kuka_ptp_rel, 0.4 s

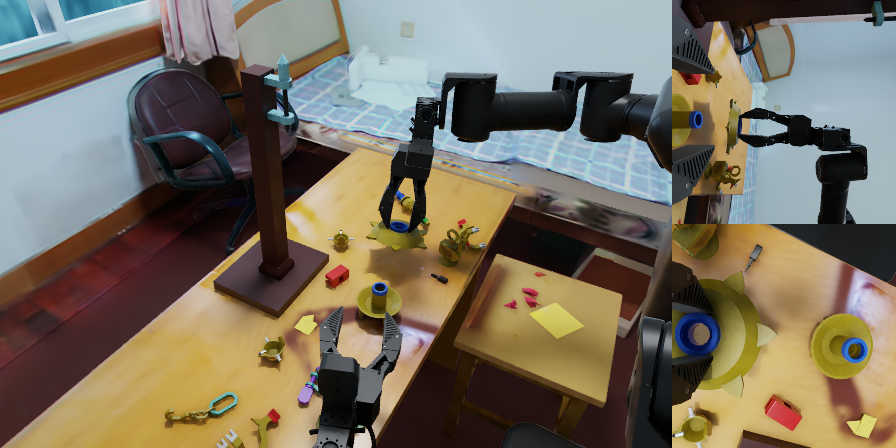R joints -64 -53 65 -96 3 19 85, 501 -200 101, -1 21 -98, 92 37 8, 42. L joints 11 30 3 -111 29 4 -59, 405 121 159, 41 -91 -3, -91 -41 -1, 68. Camera 149 592 760, 43 -66 -61, -84 -55 0

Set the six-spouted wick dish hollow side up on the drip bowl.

R: PTP_REL {A1 2.33, A2 -2.57, A3 -2.52, A4 -1.51, A5 -9.80, A6 0.62, A7 -6.67}
R: GRIP(0.0)
L: PTP_REL {A1 -5.62, A2 -1.97, A3 -4.99, A4 -1.29, A5 -0.70, A6 3.16, A7 1.53}
L: GRIP(47.4)
